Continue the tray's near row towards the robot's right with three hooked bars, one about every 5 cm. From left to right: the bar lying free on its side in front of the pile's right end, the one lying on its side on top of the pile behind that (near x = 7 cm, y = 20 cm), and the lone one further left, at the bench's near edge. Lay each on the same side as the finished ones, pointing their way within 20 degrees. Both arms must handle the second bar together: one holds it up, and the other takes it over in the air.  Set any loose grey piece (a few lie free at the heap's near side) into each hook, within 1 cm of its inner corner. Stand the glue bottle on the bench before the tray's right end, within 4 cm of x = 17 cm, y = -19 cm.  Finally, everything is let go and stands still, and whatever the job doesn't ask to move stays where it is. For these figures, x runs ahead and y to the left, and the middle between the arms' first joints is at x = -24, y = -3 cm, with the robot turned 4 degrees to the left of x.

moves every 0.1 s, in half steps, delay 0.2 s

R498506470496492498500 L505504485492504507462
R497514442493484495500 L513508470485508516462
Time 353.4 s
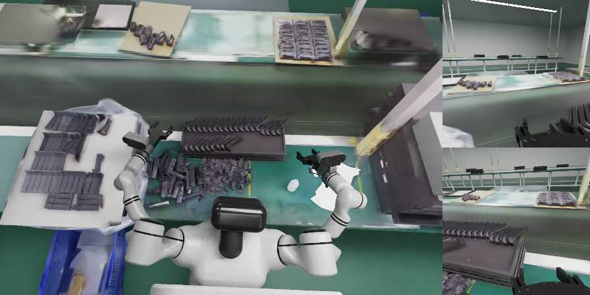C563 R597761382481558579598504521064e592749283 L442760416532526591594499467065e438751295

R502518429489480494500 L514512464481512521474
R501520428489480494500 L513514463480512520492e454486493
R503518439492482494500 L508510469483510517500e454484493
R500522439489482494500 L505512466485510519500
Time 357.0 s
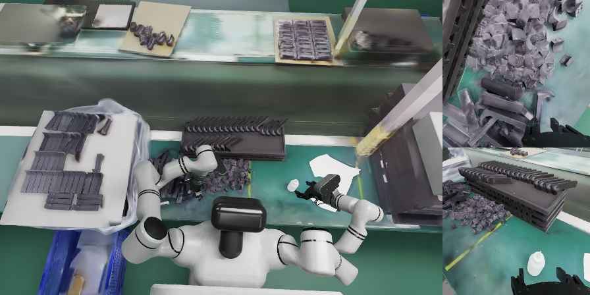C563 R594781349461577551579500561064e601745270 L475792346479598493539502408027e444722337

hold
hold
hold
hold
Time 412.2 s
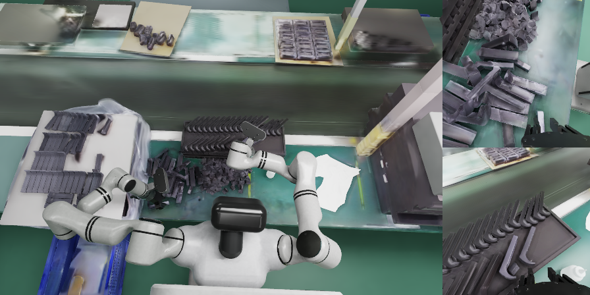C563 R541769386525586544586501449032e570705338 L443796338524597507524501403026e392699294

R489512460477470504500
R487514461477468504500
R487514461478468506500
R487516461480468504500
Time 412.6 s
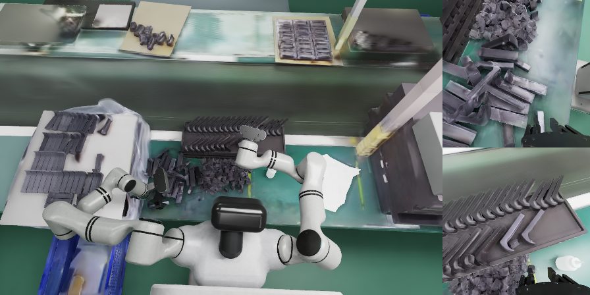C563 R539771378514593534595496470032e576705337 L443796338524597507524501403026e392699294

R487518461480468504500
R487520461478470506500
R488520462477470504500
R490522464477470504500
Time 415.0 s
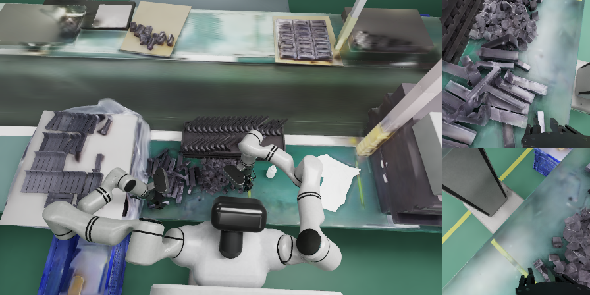C563 R529789352497598482426510567032e575709336 L443796338524597507524501403026e392699294

R500510503504442510500
R500518503501488502500e498518494
R500520500e496522493
R499512496
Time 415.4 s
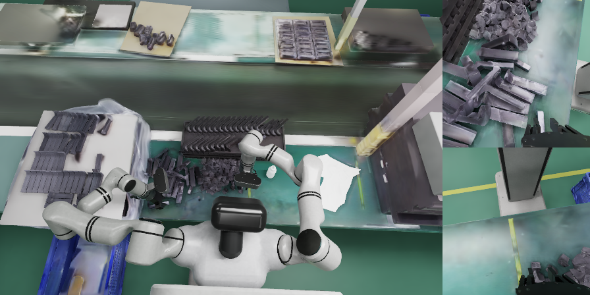C563 R529790352497599483402500518032e575709336 L443796338524597507524501403026e392699294

R500510497
R500512500
R500514500
R502516499
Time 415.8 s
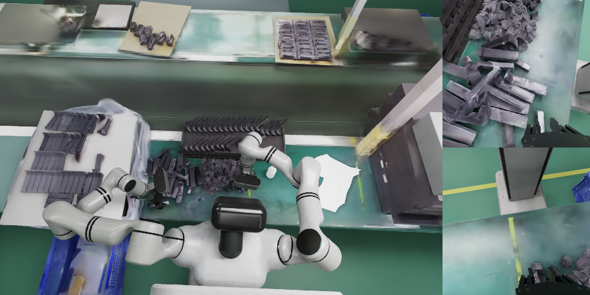C563 R529793352497598483402501518032e574712336 L443796338524597507524501403026e392699294

R502514499
R499508498
hold
hold
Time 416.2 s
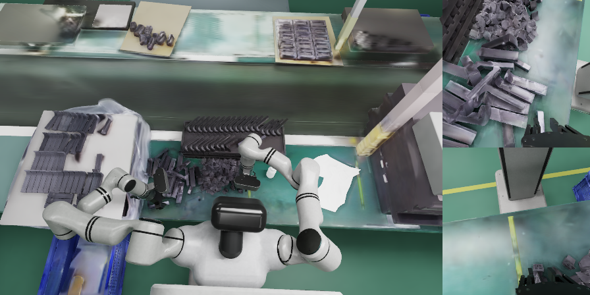C563 R529796352497598483402501518032e574713335 L443796338524597507524501403026e392699294

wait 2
R500506503 L500506500
R500512503 L501512502500502500500
R497512503 L503514500500504500500
R496512501 L504514499
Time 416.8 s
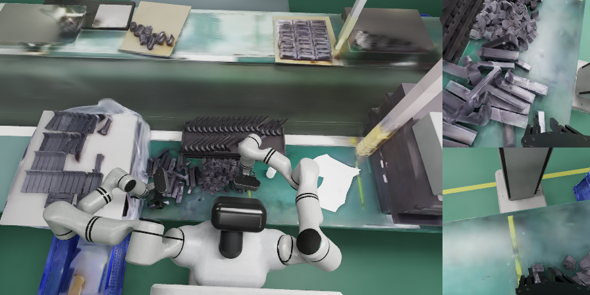C563 R529797352497598483402501518032e573714335 L442797338524597507524501403026e392699294

R496514501 L504514499500504500500
R496514501 L503516500500506500500
R497512503 L504514502
R498512501 L503514500
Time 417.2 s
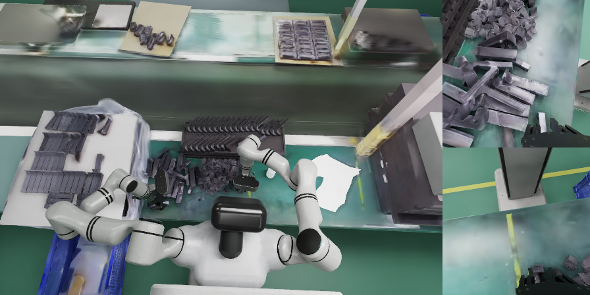C563 R529799353497598483402501518032e572715335 L443800338524597507521501402026e392702294

R500512500 L503514500
R499512498 L500516500
R499514498 L500516500
R499514498 L502514499
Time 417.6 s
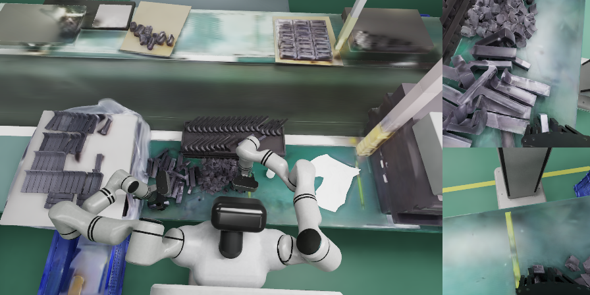C563 R528802353497598483402501518032e571715334 L443803338524597506520502402026e393704295

R502512499 L502510499
R500500500 L500500500
R500500500 L500500500
hold
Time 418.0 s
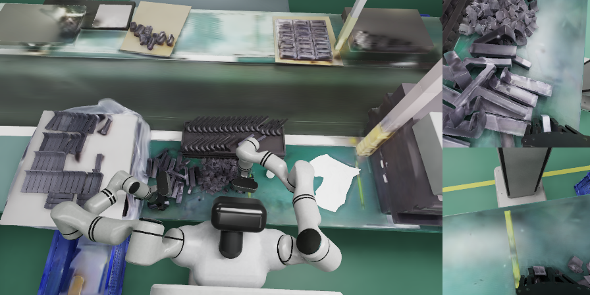C563 R528804353497598483402501518032e570716334 L444805338524597507520502402026e393706295

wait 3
R499500498501494502500
R499500498501490502500
R500500500500494500467 L499500498500500500474
R501500502500498500467 L499500498500500500474
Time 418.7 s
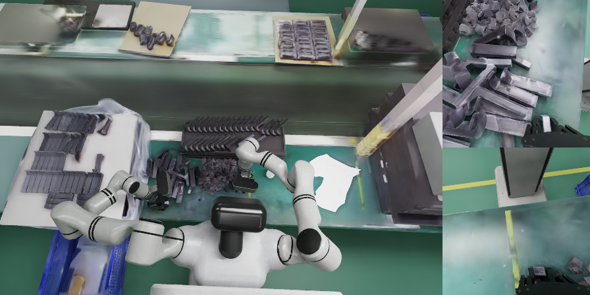C563 R528804353497598483401500515032e570717334 L444805338524597506520502402026e393706295

R500500500500498500479 L500500500500500500485
R500500500500500500481 L500500500500500500488
R499500498500500500481 L500500500500500500488
R499500498500500500481 L500500500500500500488
